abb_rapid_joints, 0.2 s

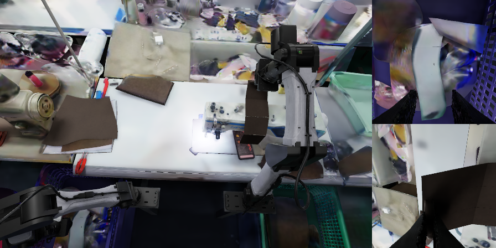R joints 3 102 129 -91 0 93, 371 -216 320, 43 3 -90, -90 1 -43, 8. L joints 115 129 64 -29 9 111, -113 546 -117, 18 -1 -98, 7 -100 2, 41. Camera -118 38 888, 47 0 -88, 4 -100 2
T_ROB_R: MoveAbsJ [3.2,101.9,129.0,-91.4,0.1,93.3], vmax, fine, tool0;
T_ROB_R: g_MoveTo 8.4;
T_ROB_L: MoveAbsJ [114.8,129.3,64.3,-29.2,8.5,110.6], vmax, fine, tool0;
T_ROB_L: g_MoveTo 40.5;

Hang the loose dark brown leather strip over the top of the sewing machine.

T_ROB_R: MoveAbsJ [2.8,107.5,128.4,-88.9,-0.2,91.9], vmax, fine, tool0;
T_ROB_R: g_MoveTo 0.0;
T_ROB_L: g_MoveTo 39.9;
